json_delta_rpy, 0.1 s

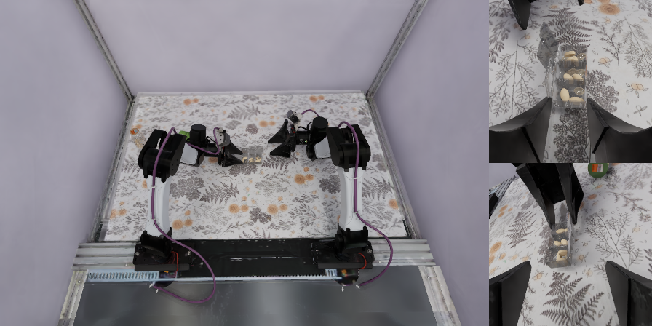R 408 -84 66, -1 100 0, 91 1 -40, 86. L 380 44 34, 0 -99 -14, -100 0 1, 41. Camera -196 25 966, 51 0 -86, -1 -100 -1

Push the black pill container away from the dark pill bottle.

{"right": {"grip": 1.00}, "left": {"position": {"x": 0.3, "y": 0.0, "z": -1.7}, "rotation": {"roll": 0.1, "pitch": -0.1, "yaw": 0.2}, "grip": 0.23}}
